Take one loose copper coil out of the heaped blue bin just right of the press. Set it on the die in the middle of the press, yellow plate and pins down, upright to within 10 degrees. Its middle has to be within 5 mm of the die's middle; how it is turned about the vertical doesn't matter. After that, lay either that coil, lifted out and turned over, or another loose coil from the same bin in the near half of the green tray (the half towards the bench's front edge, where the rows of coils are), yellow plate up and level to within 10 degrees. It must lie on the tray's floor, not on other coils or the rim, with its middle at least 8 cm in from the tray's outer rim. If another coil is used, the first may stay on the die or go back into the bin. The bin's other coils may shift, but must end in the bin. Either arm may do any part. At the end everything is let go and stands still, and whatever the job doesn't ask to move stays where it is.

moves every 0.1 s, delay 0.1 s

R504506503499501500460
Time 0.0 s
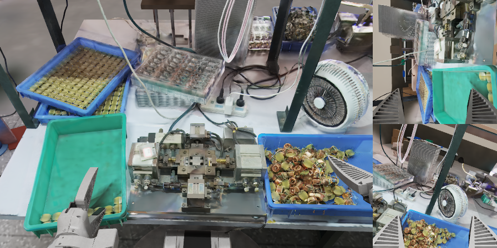C548 R585627346504541591595470510119e611641221 L437677355504536593500593464119e447639191

R508511506498501501460
R516522512496503502460
R523531516495505503478e496497490
R529540520492507504486e504482487
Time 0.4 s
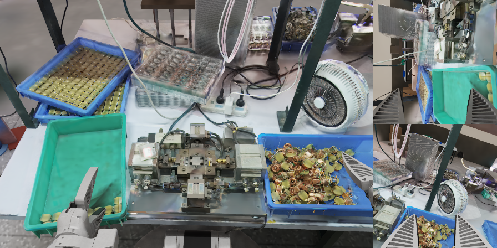C548 R592635351507544589596472507053e612641222 L437677355504536593500593464119e447639191

R530549521488508507500
R534551524486509507500
R535549525485510506500
R532549525485510507500e525464532
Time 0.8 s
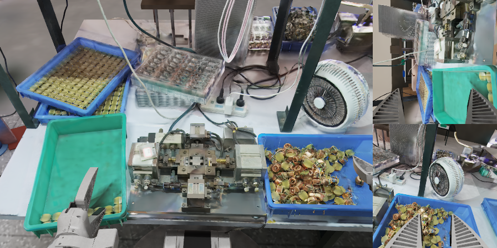C548 R605654359512560579599483497051e617633225 L437677355504536593500593464119e447639191

R531549525485511507500e521467537
R531551524484511507500
R532550526484511507500
R532549527485510507500
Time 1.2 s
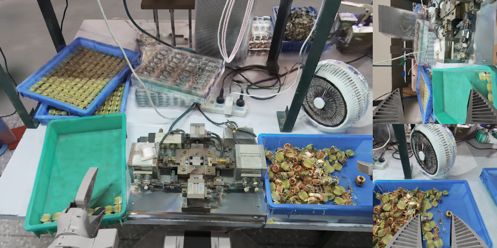C548 R619675368515577562598493484051e624622240 L437677355504536593500593464119e447639191

R531549527486510506500
R527549527487509506500
R525550528489508506500
R521534533494507504500
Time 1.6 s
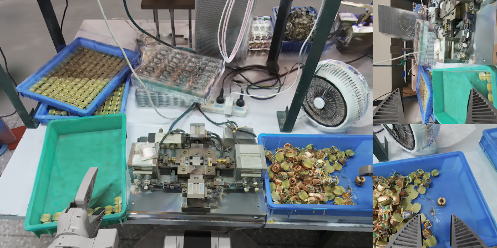C548 R630699373515589543596497473051e626619257 L437677355504536593500593464119e447639191

R518529543496507504500e491539557
R517525544498506503500e488544555
R512522546499504503500e484546553
R503514545501502502500e485537548
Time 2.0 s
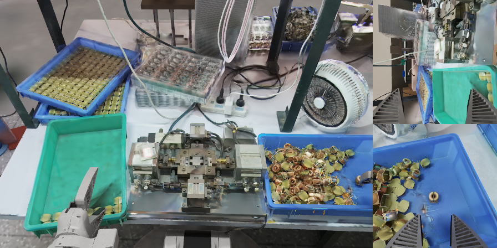C548 R637708374516591537594497467051e624626265 L437677355504536593500593464119e447639191

R493503542e487525541
R489491537503498502500e491513530
R494482526504499501500
R501491509
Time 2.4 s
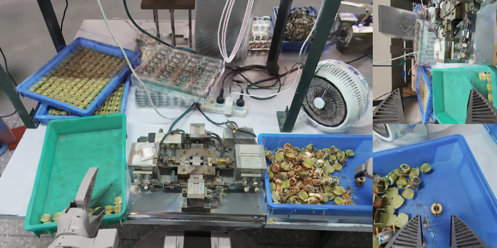C548 R636709385514591539595499468051e622633274 L437677355504536593500593464119e447639191

hold
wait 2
R501506500
R502511501
R502520504
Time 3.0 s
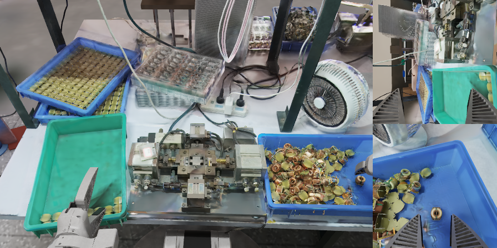C548 R636711385514591539595499468051e621634275 L437677355504536593500593464119e447639191

R503526508e489521507
R501521510e489519508
R496517508
R498511507
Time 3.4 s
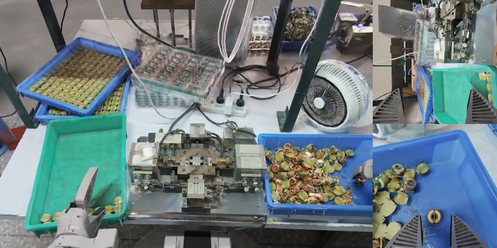C548 R638720387515591538595498468051e618639278 L437677355504536593500593464119e447639191

R499508506
R500504504
R500501502
hold
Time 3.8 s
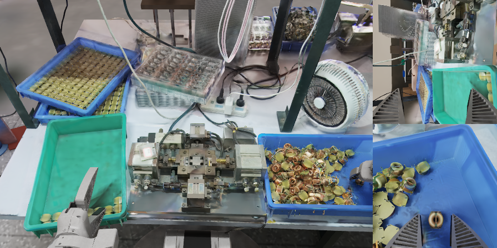C548 R638723388514591538595499468051e617641279 L437677355504536593500593464119e447639191

hold
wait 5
R500500500500500500460
R500500500500500500460
R500500500500500500469
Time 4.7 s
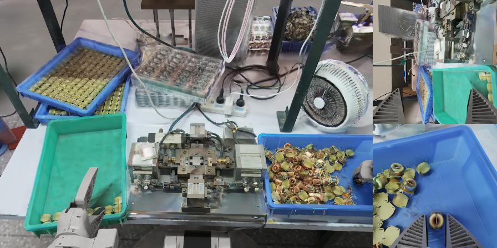C548 R638723388514591539595499468024e617641279 L437677355504536593500593464119e447639191

R500500500500500500477
R500500500500500500477
R500500500500500500477
R500492500
R499485499
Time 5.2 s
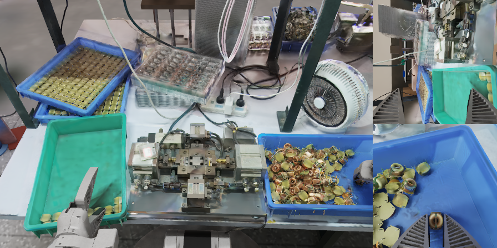C548 R638722388514591539595499468024e618640279 L437677355504536593500593464119e447639191

R497468498501498501490
R495456496501497500490
R492447493501493499490
R486442492502490499490
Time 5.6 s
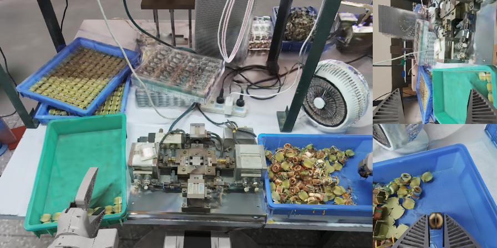C548 R636706388512590541596500472024e621634277 L437677355504536593500593464119e447639191

R474445492503487500490
R464453490503485499490e506485491
R451468489502483499490e501498495
R441481490502482500490
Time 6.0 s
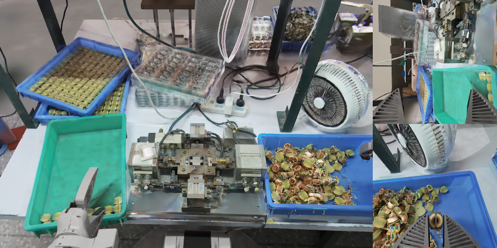C548 R623684387504587549600500491024e624626274 L437677355504536593500593464119e447639191

R434489493502481500490
R432494495502480500490
R433497498502479500490
R433495500502479500490
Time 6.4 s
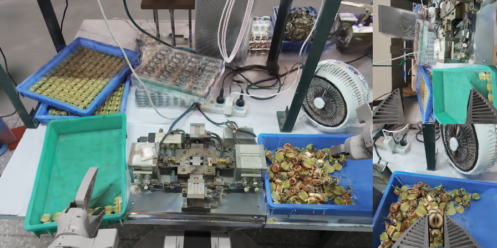C548 R597682386491586550598500518024e623627276 L437677355504536593500593464119e447639191

R433493501502479499490e498494519
R434489503503479499490e495494525
R437484507503479498490
R433487505501479498490
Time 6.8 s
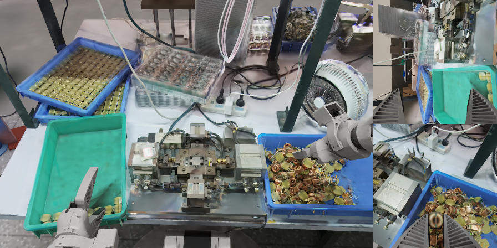C548 R571685385478587544589500546024e621627286 L437677355504536593500593464119e447639191

R432482507502480498490
R434479510502481498490
R434481509501481498490
R434480510501482498490
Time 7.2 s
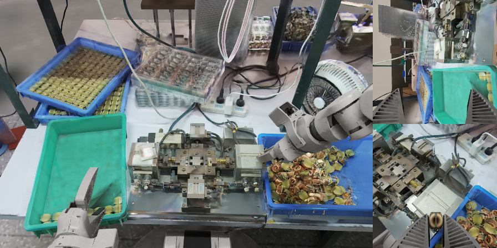C548 R544684386470589533573500568024e614624302 L437677355504536593500593464119e447639191

R434490509501484498490
R434498509500486498490
R442512505498488498490
R450517506499490499490
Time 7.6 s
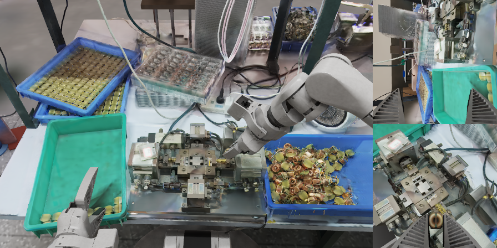C548 R521686390467591526559499581024e603620317 L437677355504536593500593464119e447639191

R465517503499494500490e481496515
R477513500e491492508
R489499505
R495496503
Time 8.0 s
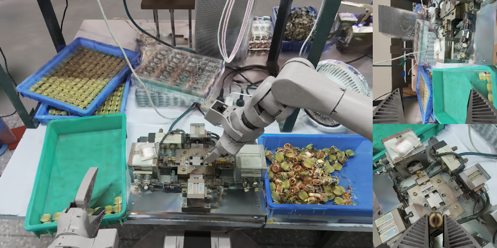C548 R512692391466591523555499584024e597619323 L437677355504536593500593464119e447639191

R498498500
R498500499
R498500498
R499499499
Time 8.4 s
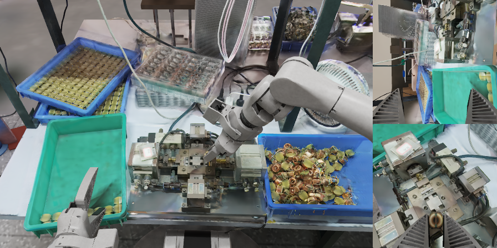C548 R511691391466591523555499584024e596619323 L437677355504536593500593464119e447639191

hold
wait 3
R494502502
R489503506
R481507510
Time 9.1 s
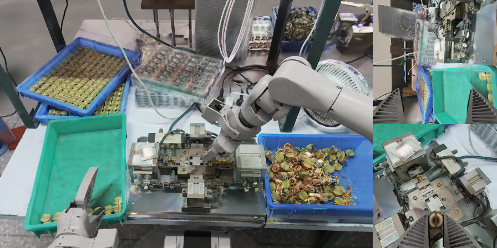C548 R509692392466591523555500584024e595618325 L437677355504536593500593464119e447639191

R476510514e482492512
R482512511e489489508
R489504510
R496504506
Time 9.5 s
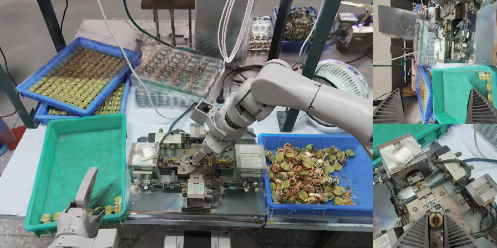C548 R502696396466591523555500584024e590617328 L437677355504536593500593464119e447639191

R499507502
R501506502e502495500
R501504501e502494500
R501498502
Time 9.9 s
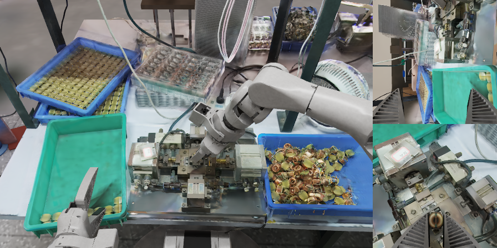C548 R502699396466591523555499584024e590616328 L437677355504536593500593464119e447639191

R500498501
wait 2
R501500501500499500529
R501500501500499500529
R501500502501500500525
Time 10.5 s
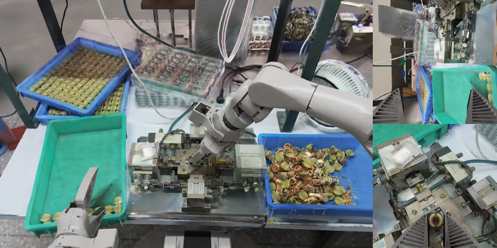C548 R502698396465591522554500584047e590616328 L437677355504536593500593464119e447639191

R501500501501500500505
hold
R499501498
hold
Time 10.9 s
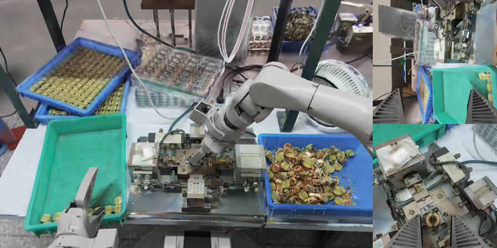C548 R502698396465591523554499584051e591616327 L437677355504536593500593464119e447639191

R500501499501500502500
R500501500502500504500
R501502501504500508500
R499501500506500512500
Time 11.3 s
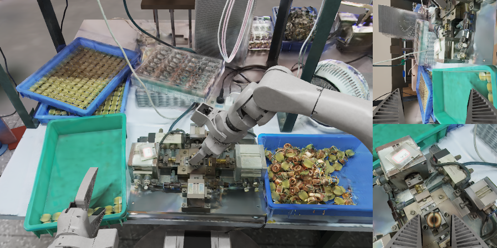C548 R502698396460588526554499584051e596618324 L437677355504536593500593464119e447639191

R501502499507501513500
R501502499507501513500
R502502498505501510500
R502502498504501507500
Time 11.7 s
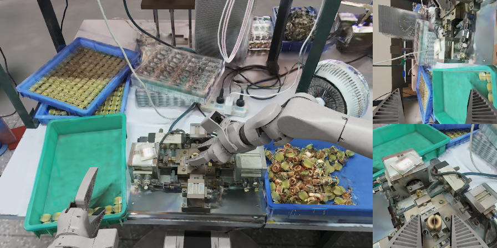C548 R501699396447577534554500584051e606623314 L437677355504536593500593464119e447639191

R501501499502500504500
hold
hold
hold
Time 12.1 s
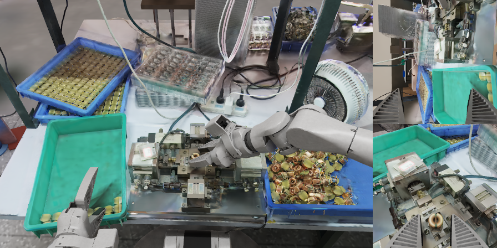C548 R501699396444575536554500584051e608625310 L437677355504536593500593464119e447639191

hold
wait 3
R500499500500500500460
R500499500500500500460
R500500500500500500468
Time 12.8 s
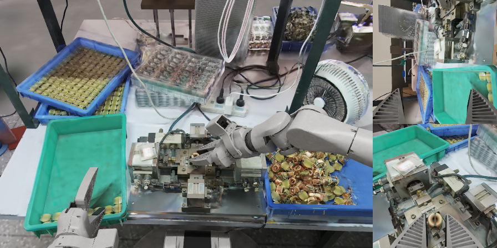C548 R502699396444575536554500584024e609625310 L437677355504536593500593464119e447639191

R500500500500500500477
R500499500500500500477
R500499500500500500477
R500498500
R499497500
R500496501
R501496501
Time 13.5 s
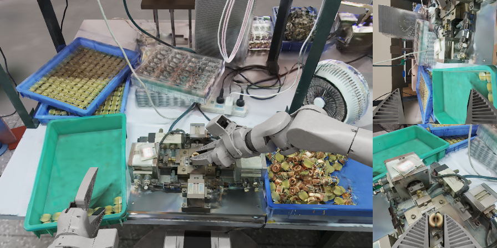C548 R502699396444575536554500584024e609625310 L437677355504536593500593464119e447639191

R502497501
R503499500
R502500500
R501501501
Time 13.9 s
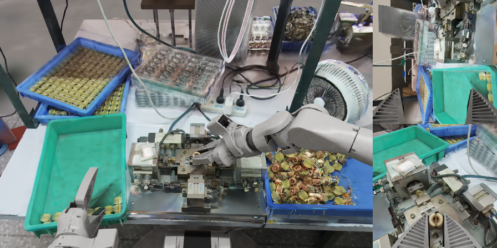C548 R502698396444575536554500584024e609624310 L437677355504536593500593464119e447639191

R500501501
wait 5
R499501499500500500529
R500501499500500500529
R500501499500500500525
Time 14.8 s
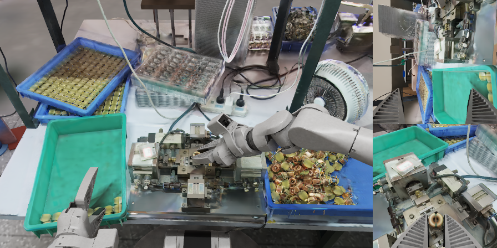C548 R502698397444575536554500584048e609624310 L437677355504536593500593464119e447639191

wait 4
R500500500
hold
hold
R500500501
hold
R500501501
hold
R499501500500499500500
R499500500
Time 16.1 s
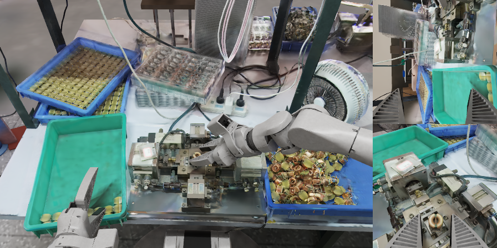C548 R502699397444575536554500584051e609625310 L437677355504536593500593464119e447639191

hold
hold
hold
R500499501500500500460
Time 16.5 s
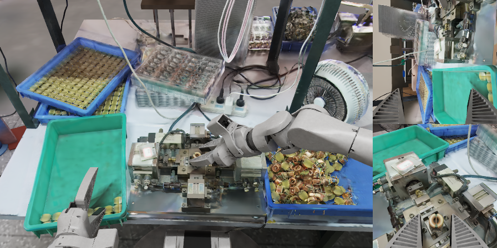C548 R502699396444575536554500584051e609625310 L437677355504536593500593464119e447639191

R500499501500500500460
R500500500500500500468
R500500500500500500477
R500499500500500500477
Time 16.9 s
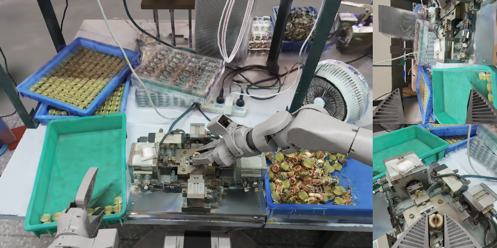C548 R502699397444575536554500584024e609625310 L437677355504536593500593464119e447639191

R500499500500500500477
R500493499 L501498501500501497460
R500486498 L503495501500502494460
R499471496493500505490 L506490503500504488460e459503500
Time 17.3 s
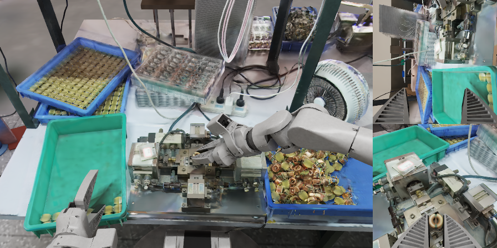C548 R502697396444575535554500584024e609623310 L437676355506536593504593464076e442640191

R497459495487500510490 L509487505500506484476e447503501
R496453497481502515490 L511484506500509480485
R492454494476502519490 L513480507500510475500
R488458493474501520490e484504514 L512478508500510474500
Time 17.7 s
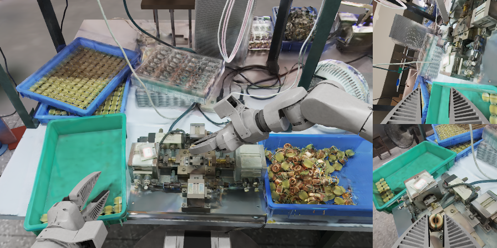C548 R499682392431570520551528581024e608620313 L441671357523533591524589462051e429641193

R485462492474501520490e480510515 L511478508500510474500
R481473485472501520490 L511478508500510473500
R479476485472501520490 L510478508500510473500
R477474487473501520490 L509478508500510473500
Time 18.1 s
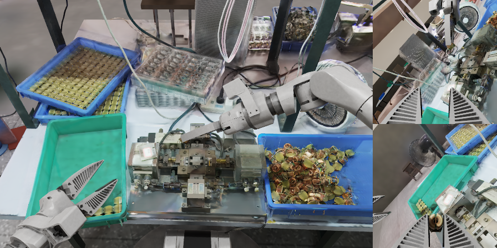C548 R492664388411545497534572560024e600623319 L447660359550518585554570454051e416648202

R476477486473501520490 L509479509500510473500
R475477485473501520490 L509478509500510473500
R475478484472500520490 L510478508500510473500
R473476483472500520490 L510478508500510473500
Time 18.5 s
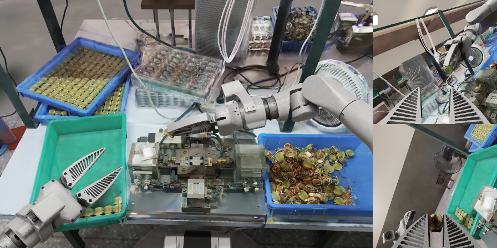C548 R482653384402512488508595529024e591630322 L452651362564497577569545444051e411655212

R471474482472500520490 L510478508500509473500
R472476481476500518490 L508481507500508477500
R473476482479500516490 L506484506500507480500
R480483486486500510490 L504488504500505486500
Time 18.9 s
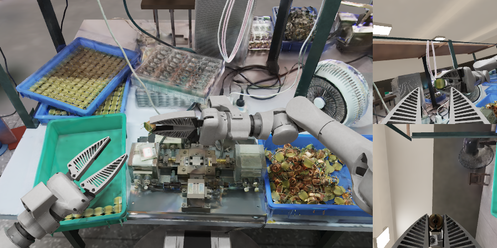C548 R470640378402481490481598496024e586638321 L456643364568475569573520435051e410661220

R486490490491500506490 L503492503500503491500
R493495495496500503490 L501496502500502495500
R498502497
hold
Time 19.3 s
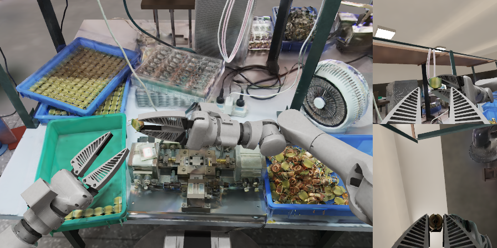C548 R467637375404475491476596489024e585642319 L456641365568470567573514433051e411664223

hold
hold
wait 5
L504498504
L508496508
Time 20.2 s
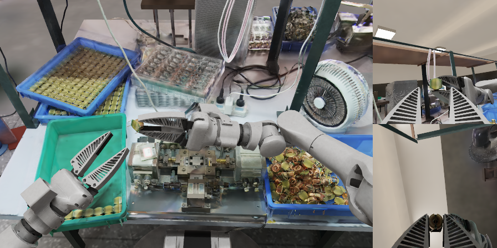C548 R467638375404474491475596489024e585642319 L457641365568469567572513432051e411664224

L515493514
L519492519
L516492517
L512494514
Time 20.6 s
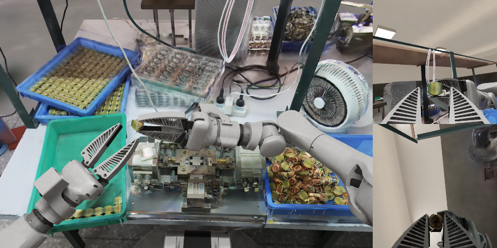C548 R467638375404474491475596489024e585642319 L463638371568469567572512432051e411666228

L509496510
L507496508
L504498505
L501500503
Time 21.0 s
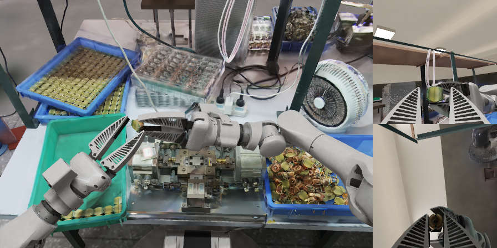C548 R467638375404474491475596489024e585642319 L466636373568469566572512432051e411668231

L500501501500499501460
L500502501500499501460
L500502501500499501468
L500502501500499501470
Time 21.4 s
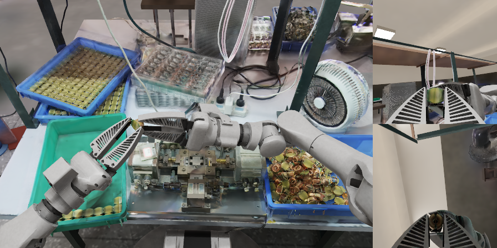C548 R467638375404474491475596489024e585642319 L466636374568469567572513432031e411668231

L500501500500499501470
L500501500500500501470
hold
hold
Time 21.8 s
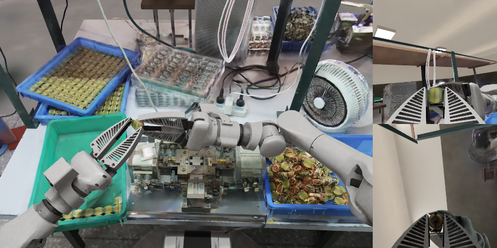C548 R467638375404475491476596489024e585642319 L466636374568469567573513433031e411668231

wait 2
R500499500500500500529
R500499500500500500529
R500499500500500500525
R500500501500500500505
hold
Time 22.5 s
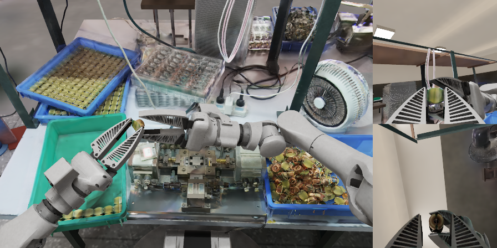C548 R467638375404475491476596489051e585642319 L467636374568470567572513432031e411668231

hold
hold
R503500500 L495502495
R506501501 L490505489
R511504502 L478511480498500501490
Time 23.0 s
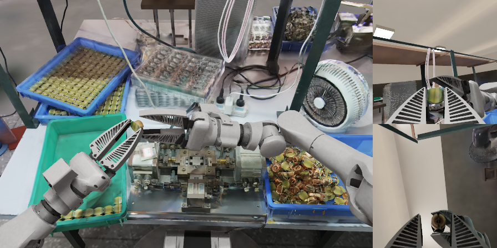C548 R467638375404474491475596489051e585642319 L465638372568470567572514432031e410666229

R516505503 L468516474495499502490
R518504504 L459527483489499507490
R518505504 L454536493485499510490
R514504503e507492501 L454540507481500513490
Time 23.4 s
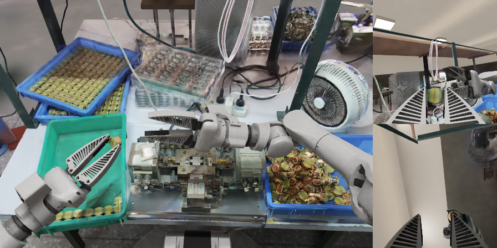C548 R474640376404474491476596489051e587641319 L448647367569486571572513432031e403658224

R510503502e507491502 L455542516478500515490
R506499504 L456541519477500517490
R502498503 L456540520477499517490
L456541520476499518490
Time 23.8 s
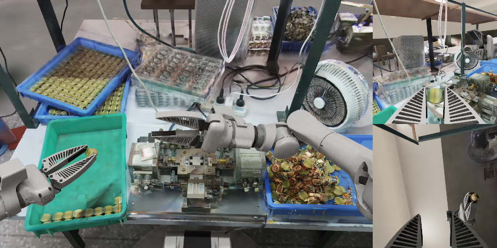C548 R476640376404474491475596488051e588640319 L429665374567524570571508430031e387645231

L456544520475499520490e455448544
Re504492503 L462549518476499519490e463448549
Re505491503 L466554517477499519490
R501494503 L476559514478499518490
